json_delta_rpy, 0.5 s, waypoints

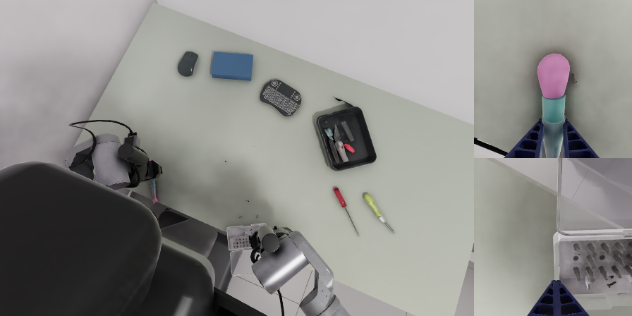R 134 -259 49, 1 0 -100, -49 87 0, 2. L 144 153 17, 1 -1 -100, 57 -82 1, 18. Camera 185 -142 885, 15 7 -99, 39 -92 0

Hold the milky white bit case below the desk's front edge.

{"right": {"position": {"x": -90.7, "y": -65.2, "z": -16.3}, "rotation": {"roll": -0.1, "pitch": 0.6, "yaw": -28.9}, "grip": 0.00}, "left": {"position": {"x": 0.2, "y": -0.2, "z": 0.2}, "rotation": {"roll": 0.0, "pitch": 0.0, "yaw": -0.1}, "grip": 0.00}}
